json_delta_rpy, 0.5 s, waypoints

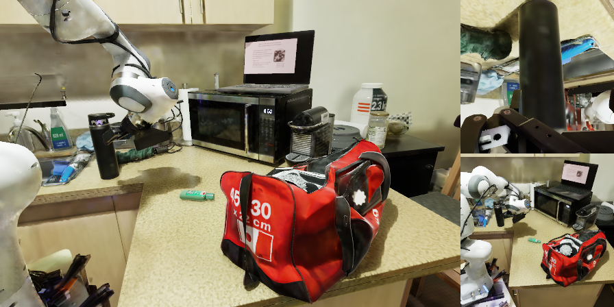R 372 439 174, -27 79 -55, -95 -31 1, 88. Camera 89 -506 427, 62 70 -34, 74 -67 -3

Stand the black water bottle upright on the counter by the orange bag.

{"arm": {"position": {"x": 10.2, "y": 9.3, "z": -11.7}, "rotation": {"roll": 0.4, "pitch": -0.6, "yaw": -1.0}, "grip": 1.00}}
